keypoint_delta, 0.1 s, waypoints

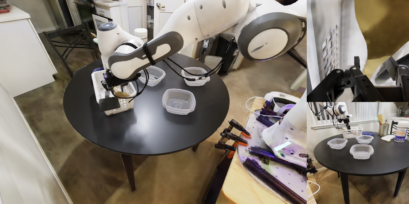R -185 478 585, -9 98 17, -87 1 -48, 46. Camera 558, 1 69 72, 100 -2 0

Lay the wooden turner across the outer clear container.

R501498502503502498494501495
